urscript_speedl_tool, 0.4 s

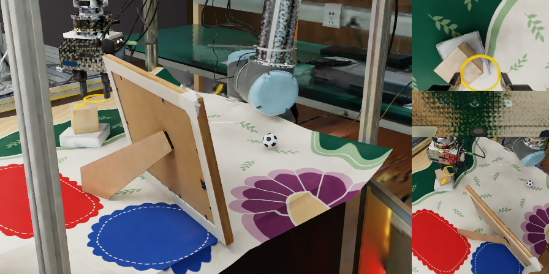R -259 360 1237, 0 100 0, 92 0 -39, 55. Camera 477, 0 35 94, 100 0 0

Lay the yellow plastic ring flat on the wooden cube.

speedl(in_tool([-0.002, -0.033, 0.003, 0.00, 0.00, 0.08]), a=5)
rq_move(220)
